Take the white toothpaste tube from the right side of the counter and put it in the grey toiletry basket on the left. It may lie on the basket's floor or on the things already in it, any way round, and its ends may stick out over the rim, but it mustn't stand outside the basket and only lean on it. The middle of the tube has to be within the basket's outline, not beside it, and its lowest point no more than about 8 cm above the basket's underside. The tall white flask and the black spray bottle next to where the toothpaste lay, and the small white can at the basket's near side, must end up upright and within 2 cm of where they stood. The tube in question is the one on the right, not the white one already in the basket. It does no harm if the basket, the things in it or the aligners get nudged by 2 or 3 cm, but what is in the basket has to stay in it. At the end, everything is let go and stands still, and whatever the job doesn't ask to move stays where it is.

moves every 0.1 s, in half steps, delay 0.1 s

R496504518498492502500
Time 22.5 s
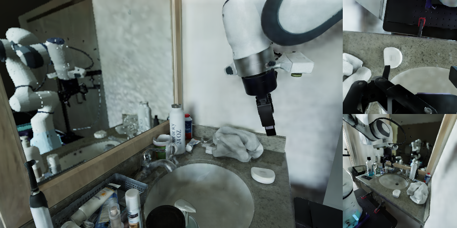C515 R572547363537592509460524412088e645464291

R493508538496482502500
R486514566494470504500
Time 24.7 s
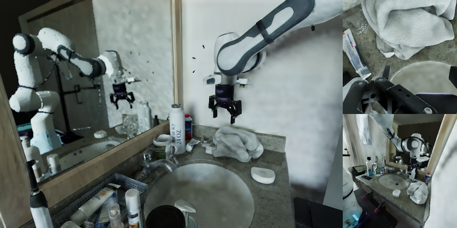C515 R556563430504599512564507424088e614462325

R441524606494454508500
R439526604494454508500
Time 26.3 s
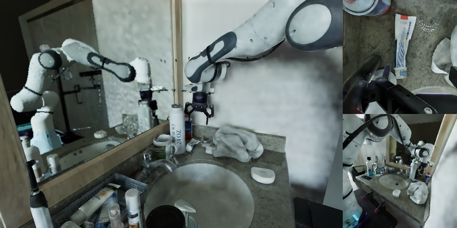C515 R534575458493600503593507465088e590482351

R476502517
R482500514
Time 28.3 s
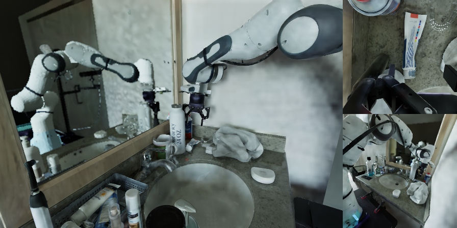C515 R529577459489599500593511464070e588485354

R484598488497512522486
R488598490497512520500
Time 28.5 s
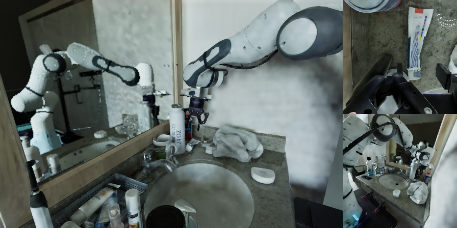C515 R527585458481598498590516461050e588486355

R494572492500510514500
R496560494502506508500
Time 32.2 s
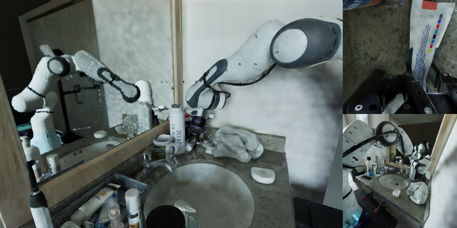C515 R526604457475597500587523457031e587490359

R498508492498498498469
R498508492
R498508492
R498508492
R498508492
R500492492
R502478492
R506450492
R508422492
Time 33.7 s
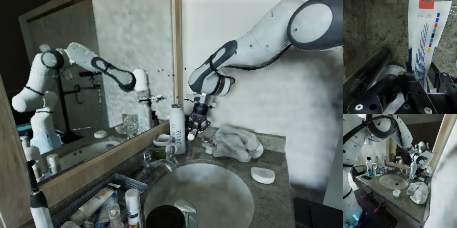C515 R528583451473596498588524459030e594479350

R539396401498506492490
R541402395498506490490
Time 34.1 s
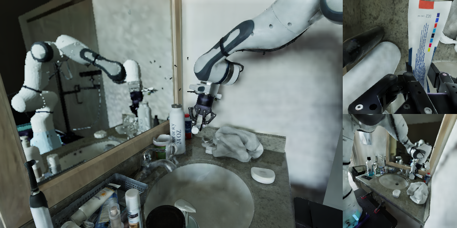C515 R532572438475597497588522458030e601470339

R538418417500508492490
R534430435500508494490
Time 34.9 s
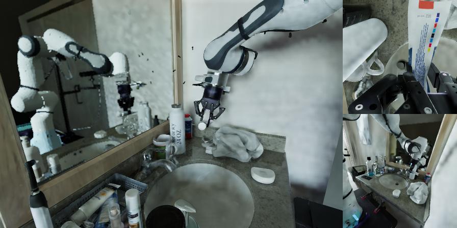C515 R536564425476597496588520457030e610464329

R506472506500506496490
R502476506
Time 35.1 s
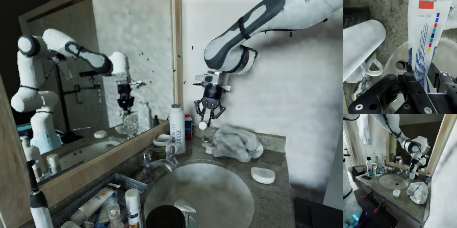C515 R537563425477597497588519456030e610464328

R500486506
R498496504
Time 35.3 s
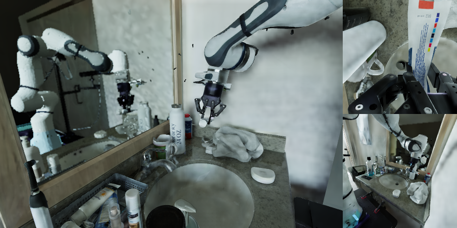C515 R537561426477597497587519455030e611463328

R498504504
R498506502
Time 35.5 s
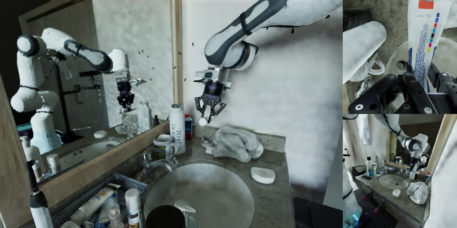C515 R537560426477597497587519455030e611463328

R498506504
R498506504
R498506504
R498506504
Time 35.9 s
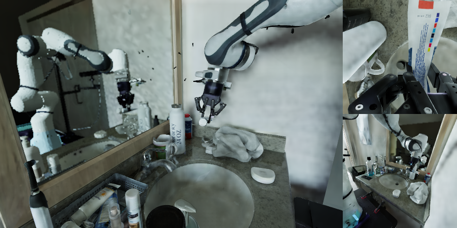C515 R537560426478597497587519455030e611463328

R498504504
R498502504
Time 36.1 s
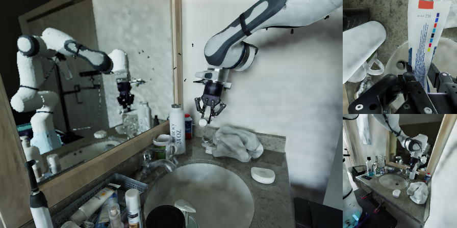C515 R537561426478597497587518455030e610464328

R498500504
hold
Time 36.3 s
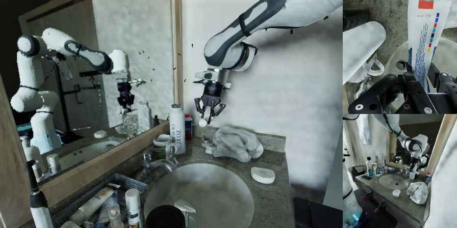C515 R537561426478597497587518455030e610464328

hold
hold
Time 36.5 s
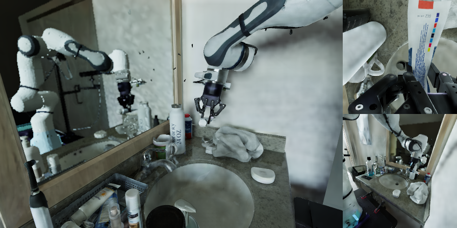C515 R537561426478597497587518455030e610464328

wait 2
R488500494e498500500
R457502479500500498490e488502500
R413504452498502496490e474506501
R360506420498504492490e458510501
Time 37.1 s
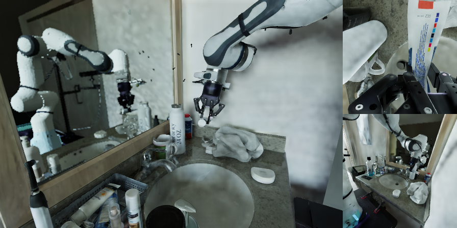C515 R535561425478597497587518455030e609464328

R321510387496504490490e442514500
R296514355496504488490e430518496
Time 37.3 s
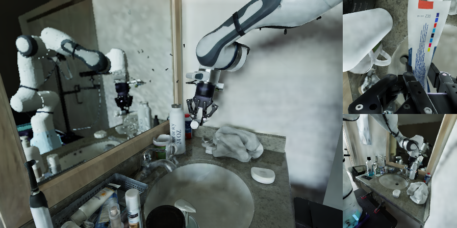C515 R524561418479598496587517454030e607464328

R287516332496506488490e424520492
R295518313498508488490e422524486
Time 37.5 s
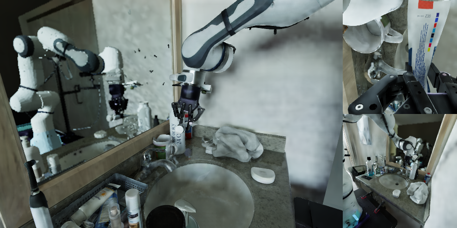C515 R508562406482598495588514454030e602465327

R313518305498510490490e425524482
R339516306498510492490e431524478
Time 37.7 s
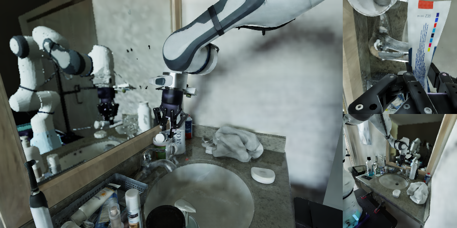C515 R492563390484599494588511453030e596467326

R369512325498508492490e441522478
R402510359500508494490e451518479
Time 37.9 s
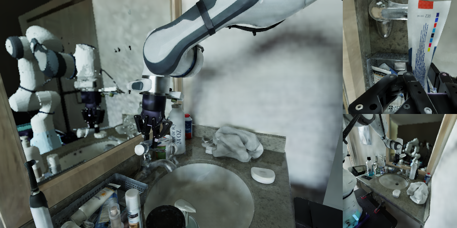C515 R479564374486599493587509452030e591468323

R438506408500506496490e466514487
R469502457500506498490e482508496
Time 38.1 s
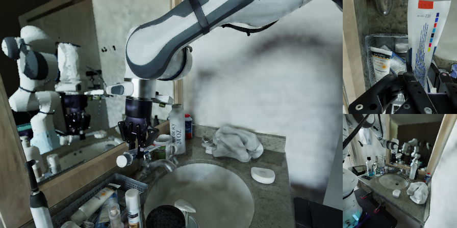C515 R471565361487599493587508451030e588470322

R490500492
R500498508
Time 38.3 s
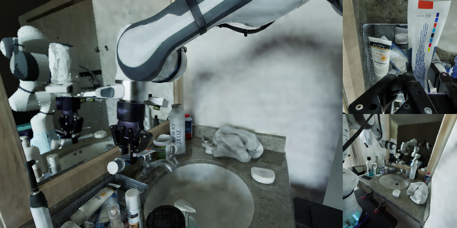C515 R469566357487599493586507450029e586470321

R502498508
R500498504
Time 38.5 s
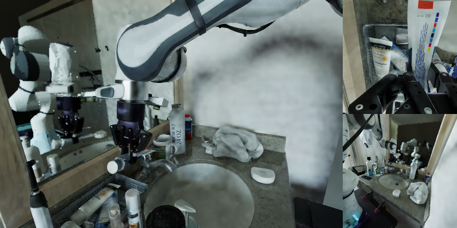C515 R469566358487599493586508450029e586470321

hold
hold
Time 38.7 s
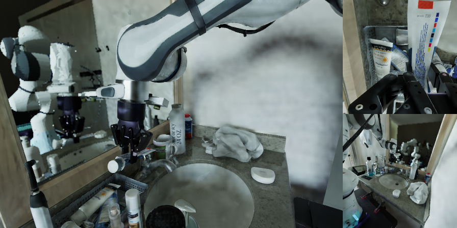C515 R469565358487599493586508449030e586470321

hold
hold
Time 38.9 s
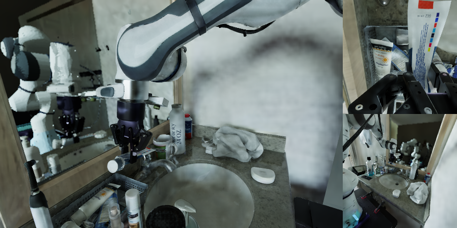C515 R469565358487599493586508449030e586470321

hold
hold
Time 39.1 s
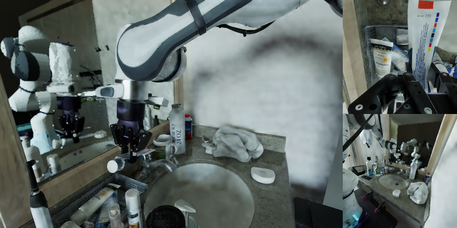C515 R469565358487599493585508449030e586470321

R492510492498500496490
R482520484498498494490
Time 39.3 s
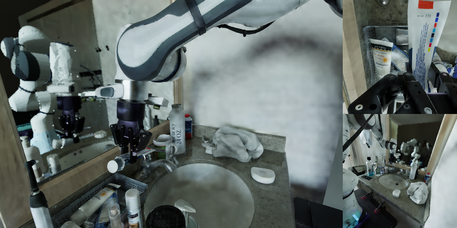C515 R469565358488599493585507449030e586470321

R463534473496498492490
R451546465496498490490
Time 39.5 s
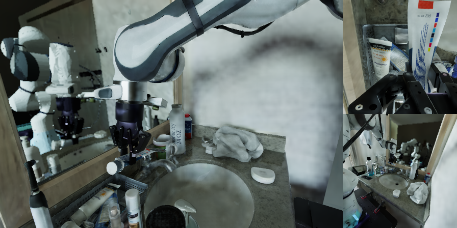C515 R467567356490599492586505449030e583472322

R443554459494498490490
R437556458494498490490
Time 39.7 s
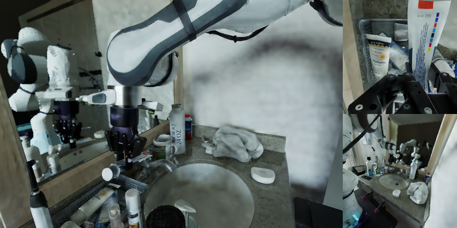C515 R465570354492599491586502449030e581474322

R439560462494498490490
R443564465496498490490
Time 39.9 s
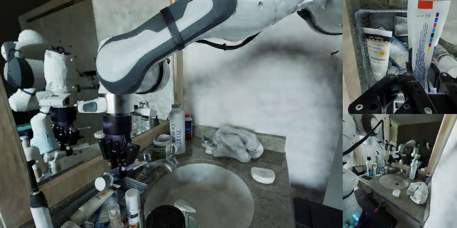C515 R461574351494599489586499449029e576477323

R453570473496498492490
R461572479
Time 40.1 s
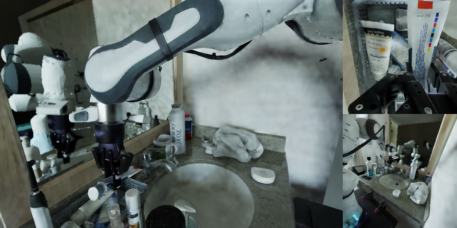C515 R457580348498599487586496450029e570482324

R472554487
R480546493
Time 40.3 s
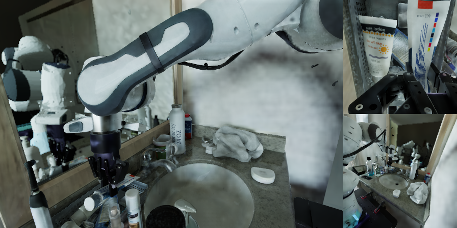C515 R456585347499599486586494450029e568485325

R484538494
R486534496
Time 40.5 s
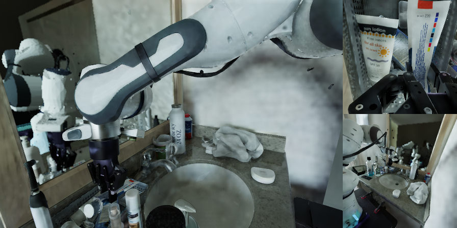C515 R455589347501599486586492450029e566487325

R486532494
R486526494
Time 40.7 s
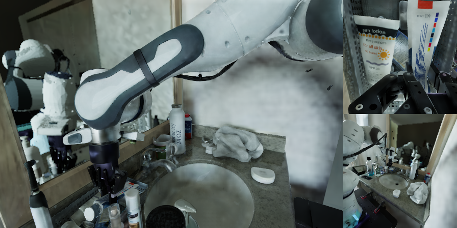C515 R455591347501599486586492450029e565488325

R488522494
R488520494
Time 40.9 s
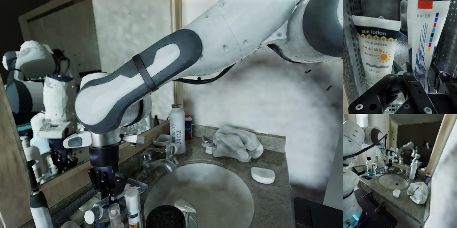C515 R455593347501599486586492450029e564489326

R490520494
R490522494
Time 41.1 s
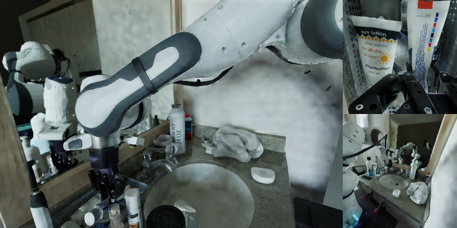C515 R455595347501599486586492450029e564489326

R492522494
R492516494
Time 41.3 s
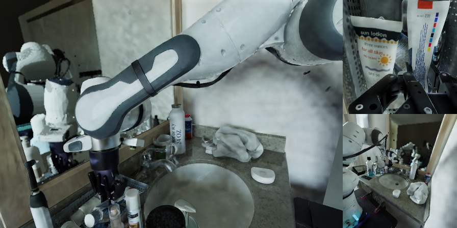C515 R455596347501599486586492450029e563490326

R492510494
R492506494
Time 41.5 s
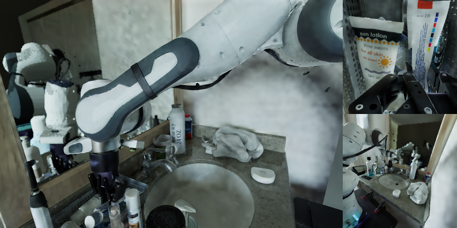C515 R455597347501599486586492450029e563490326

R492502494502498506490
R494502494502498506490
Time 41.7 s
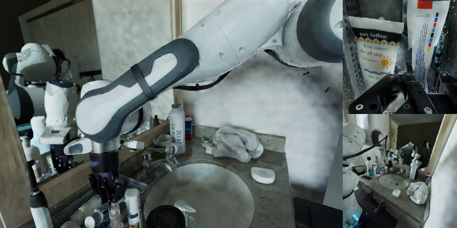C515 R455597347501599486586492450029e563490326

R494502494
R498504494
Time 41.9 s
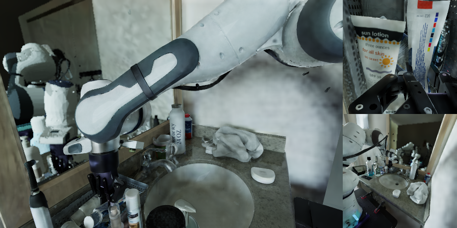C515 R453597347499599486586494450029e563490326

R502504496
R504502500
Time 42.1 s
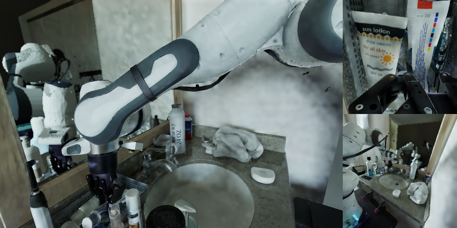C515 R453598346499599487587494450029e563490325

R506498502
R506496502
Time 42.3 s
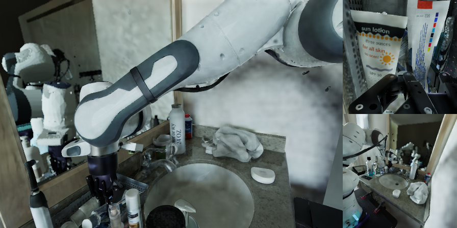C515 R453598346499599487587495450029e563490325

R504494500
R504492498
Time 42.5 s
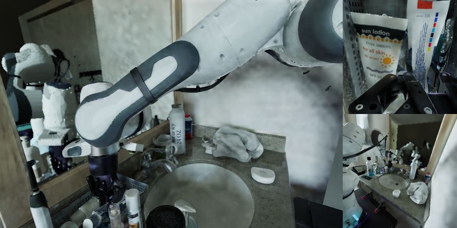C515 R453598346499599487587495450029e563490325

R504494496
R504494496
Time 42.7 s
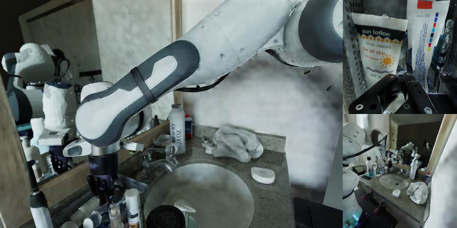C515 R453598346498599487587495450029e563490325

R502496498
hold
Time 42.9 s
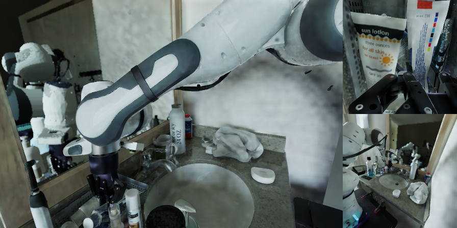C515 R454597346498599487587495451029e563489325

R500500500500500498515
R500502500500500498515
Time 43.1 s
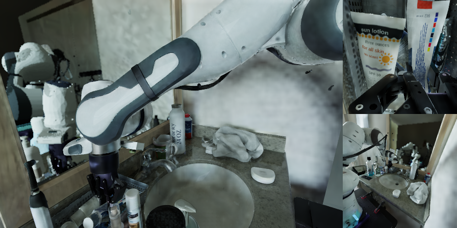C515 R454597346498599487587495451029e563489325

R500502500500500498515
R500502500500500498508
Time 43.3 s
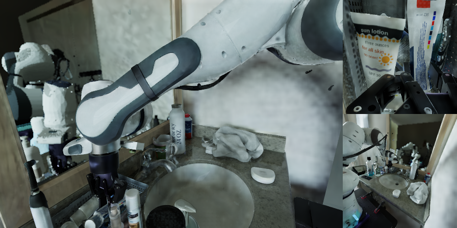C515 R454597346498599487587495451044e563489325

hold
hold
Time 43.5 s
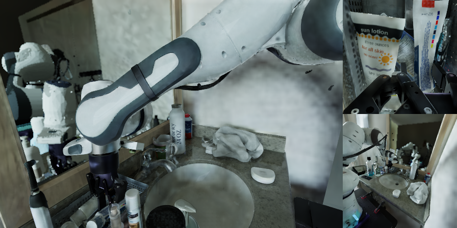C515 R454597346498599487587495451044e563489325

hold
hold
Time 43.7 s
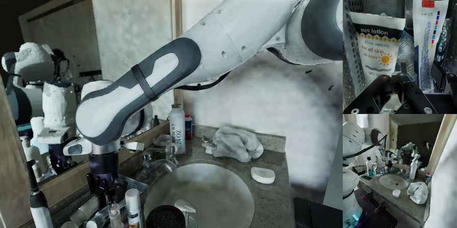C515 R454597346498599487587495451044e563489325

hold
hold
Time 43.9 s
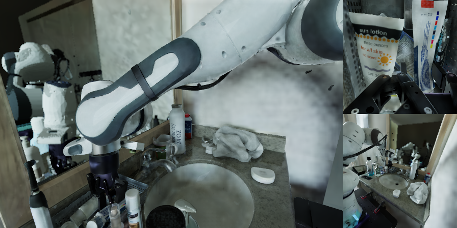C515 R454597346499599487587494451044e563489325

hold
R498476504
R502450508
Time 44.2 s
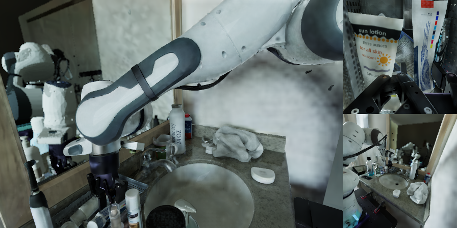C515 R454597346499599486587494451044e563489325

R506412512
R514382516
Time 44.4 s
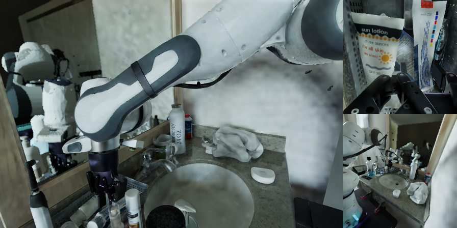C515 R454593347499599486587494451044e564488325

R518362516
R522354517
